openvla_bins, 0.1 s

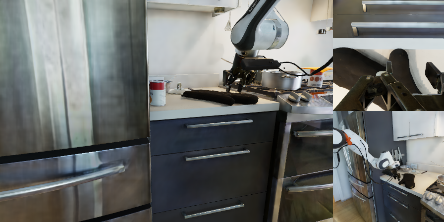R 296 -92 918, -8 79 61, -97 8 -23, 53. Camera 214, 0 -97 -24

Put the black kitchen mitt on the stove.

129 134 133 128 128 128 156
